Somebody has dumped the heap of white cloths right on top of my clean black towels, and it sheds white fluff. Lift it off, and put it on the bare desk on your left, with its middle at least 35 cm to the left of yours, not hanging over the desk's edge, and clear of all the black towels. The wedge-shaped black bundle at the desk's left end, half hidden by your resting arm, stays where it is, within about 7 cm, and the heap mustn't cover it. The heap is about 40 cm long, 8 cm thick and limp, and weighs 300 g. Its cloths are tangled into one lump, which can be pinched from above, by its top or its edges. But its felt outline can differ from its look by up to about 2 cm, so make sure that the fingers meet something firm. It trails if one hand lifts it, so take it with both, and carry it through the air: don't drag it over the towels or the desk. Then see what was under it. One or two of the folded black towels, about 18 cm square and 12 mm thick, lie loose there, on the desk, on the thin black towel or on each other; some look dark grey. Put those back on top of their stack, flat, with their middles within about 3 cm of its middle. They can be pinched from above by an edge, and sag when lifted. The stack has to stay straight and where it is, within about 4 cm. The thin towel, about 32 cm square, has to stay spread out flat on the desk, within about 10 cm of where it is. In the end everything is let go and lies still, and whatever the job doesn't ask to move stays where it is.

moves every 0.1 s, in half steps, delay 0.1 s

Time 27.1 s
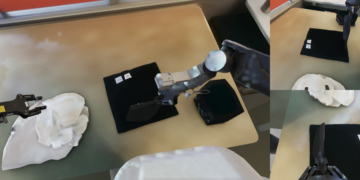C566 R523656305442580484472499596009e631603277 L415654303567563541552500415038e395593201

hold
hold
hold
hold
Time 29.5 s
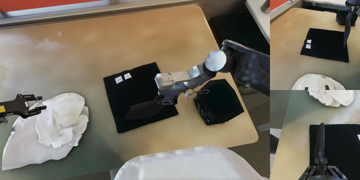C566 R523656305442580484472498596009e632602275 L415654303567563541552500415038e395593201

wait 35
R529488493500506500492
R555476488498512499492
R566474487500514500492
R567478489500512500492
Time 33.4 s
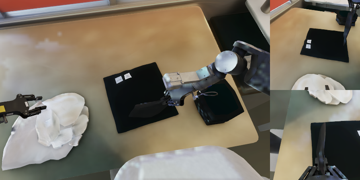C566 R531653303441580488478499598009e637600267 L415654303567563541552500415038e395593201

R571482492500512500492
R570484494499512502492
R572486495499512502492
R574488495500512500492
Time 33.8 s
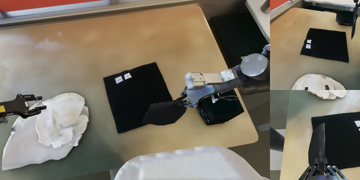C566 R544650301439579491485499599009e643596254 L415654303567563541552500415038e395593201

R572488495500512500492
R572488495500514500492
R572488495500514500492
R572486495500512500492
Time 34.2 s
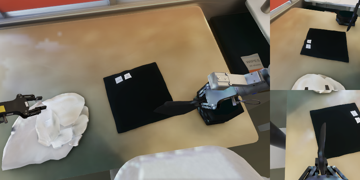C566 R560647300438579497494499600009e646591237 L415654303567563541552500415038e395593201

R572486495498512501492
R573486497499514502492e495464436
R573488497500514500492e492460440
R577494492497514497492
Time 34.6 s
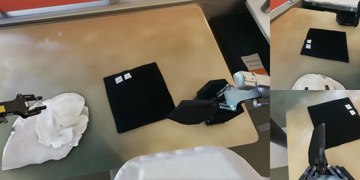C566 R572644299437578502501498600009e646587225 L415654303567563541552500415038e395593201

R575492491498514499492
R572490495499514502492
R573492497498512501492
R574492502499512502492e488472474
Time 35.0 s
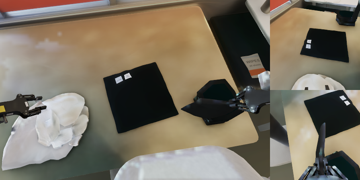C566 R589642297438578507510499600009e644582215 L415654303567563541552500415038e395593201

R573492505500514500492e489470480
R566508522497512497492
R553518541498508499492
R542522545
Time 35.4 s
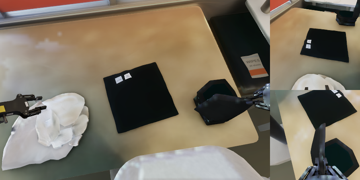C566 R602642302439578512518499598009e643579216 L415654303567563541552500415038e395593201

R526532549498502499492
R516540556e510504563
R510542556499500498492e509506567
R511548553
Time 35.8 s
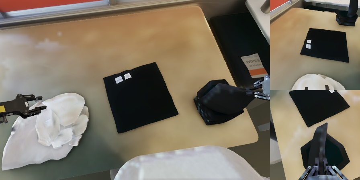C566 R606648313440579513518498598009e646582226 L415654303567563541552500415038e395593201

R509550552497500497492
R507550550
R506552547499500498492
R506556545
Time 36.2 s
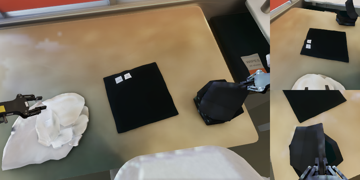C566 R609658324442580512519499598009e646588238 L415654303567563541552500415038e395593201

R504552540499500498492
R505558535
R505564535497500497492
R504558524
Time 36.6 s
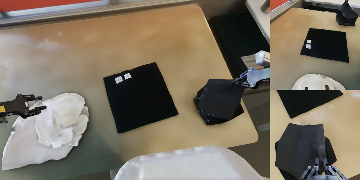C566 R610669332444582512519499598009e645594246 L415654303567563541552500415038e395593201

R499548518
R504546516499500498492
R503542511
R500534508
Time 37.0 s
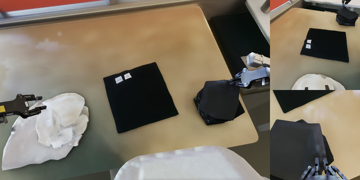C566 R611677335444582512519499598009e644598252 L415654303567563541552500415038e395593201

R501524504499500498492
R501520504
R501520504
R499520502
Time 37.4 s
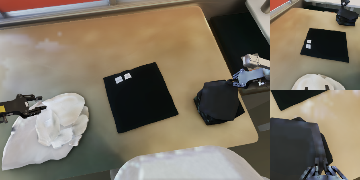C566 R611681337445583511518499598009e643600254 L415654303567563541552500415038e395593201

R499518502
R501518502
R501518502499500498492
R501516502
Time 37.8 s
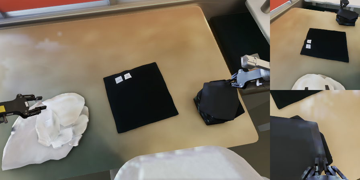C566 R611684338445583511518499598009e643601255 L415654303567563541552500415038e395593201

R500508500
R501506498
R501504498
R501504498
R501504498
R501504498
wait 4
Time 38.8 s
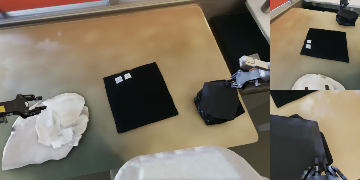C566 R611685338446583511518499598009e642602256 L415654303567563541552500415038e395593201

R500500500500500500520
R500500500500500500520
R500500500500500500515
hold
hold
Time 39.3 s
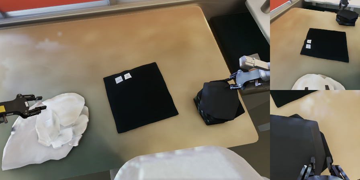C566 R611685338446583511518499598027e643601256 L415654303567563541552500415038e395593201

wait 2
R516454496500502500500
R531408494499504502500
R548382500505514505500
R554384500505520505500
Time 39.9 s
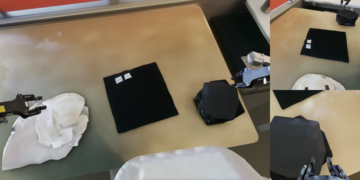C566 R616672336445582512523501597027e644598252 L415654303567563541552500415038e395593201

R553406496503518503500
R542422499505516505500
R521456499503508503500
R508482502
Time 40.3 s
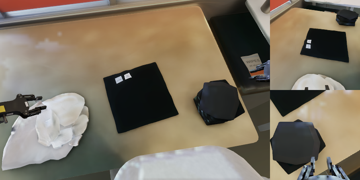C566 R625657335444581519533500594027e646593246 L415654303567563541552500415038e395593201

R500494500
R500494500
R499494502
R499494502
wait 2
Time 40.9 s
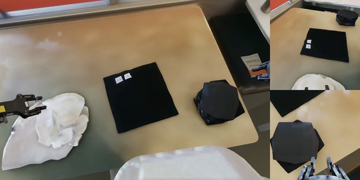C566 R624657335444581519533500595027e646593245 L415654303567563541552500415038e395593201

hold
hold
hold
hold
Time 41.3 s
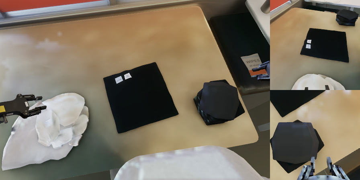C566 R624657335444581520533500595027e646593245 L415654303567563541552500415039e395593201

hold
hold
hold
hold
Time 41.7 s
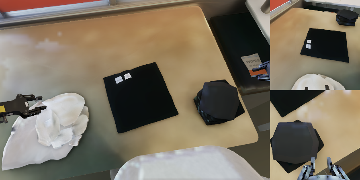C566 R625657335444581520533500595027e646593245 L415654303567563541552500415039e395593201

hold
hold
hold
hold
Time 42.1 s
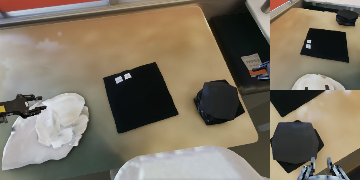C566 R625657335444581520533500595027e646593245 L415654303567563541552500415039e395593201

done
